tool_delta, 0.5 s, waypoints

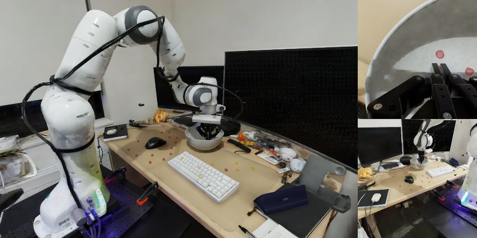R 143 458 892, 0 100 1, -94 0 35, 8. Camera 503, -1 34 94, 100 4 0

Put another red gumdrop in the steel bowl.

R500500501500501500492
